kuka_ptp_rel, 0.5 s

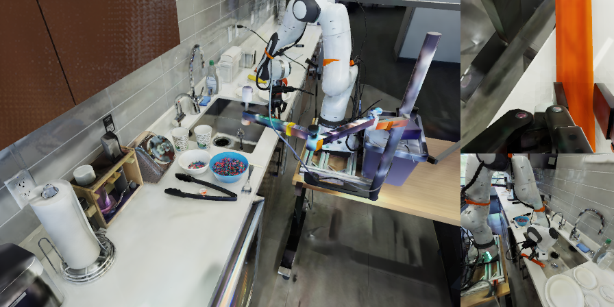R joints -12 17 -17 -147 25 137 2, 295 -143 16, -26 36 -90, 81 58 0, 26. Camera -17 1316 868, 31 -74 -60, -92 -38 0

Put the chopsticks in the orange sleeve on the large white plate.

PTP_REL {A1 -0.26, A2 -0.13, A3 0.21, A4 0.00, A5 -0.18, A6 -0.06, A7 0.15}
GRIP(0.0)
